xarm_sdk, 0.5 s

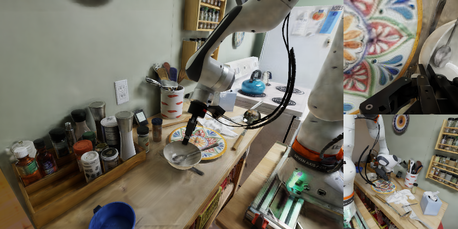R 367 219 69, -11 57 -81, -48 69 55, 7. Camera 21 661 468, 63 -64 -45, -70 -71 4
arm.set_servo_cartesian([366.9, 219.2, 69.0, 146.1, 11.3, -152.8])
arm.set_gripper_position(64)

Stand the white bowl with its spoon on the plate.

arm.set_servo_cartesian([377.9, 141.2, 89.7, 144.8, 11.0, -160.0])
arm.set_gripper_position(0)
